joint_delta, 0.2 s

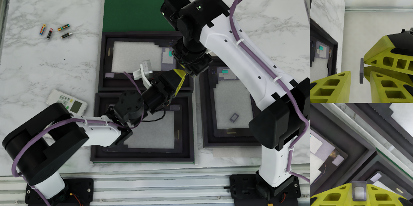R joints 35 117 116 -89 0 85, 318 -86 163, -1 0 -100, -78 -62 0, 15. L joints -49 108 36 70 1 -89, 302 -67 152, 63 -78 -2, 1 -2 100, 20. Camera -1 -2 856, 30 2 -95, -2 -100 -3

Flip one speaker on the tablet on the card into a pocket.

R500500500500500500494 L500500500500500500480
